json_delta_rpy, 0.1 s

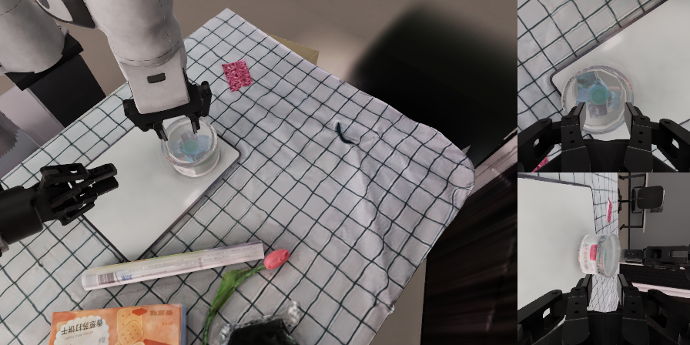R 456 153 106, 17 93 -33, 5 32 95, 30. L 479 299 116, 0 -1 -100, -51 -86 1, 45. Camera 808 142 621, -30 33 -90, 75 67 0

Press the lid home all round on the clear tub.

{"right": {"position": {"x": 0.3, "y": 0.1, "z": -0.9}, "rotation": {"roll": -0.2, "pitch": 0.0, "yaw": 0.0}}}
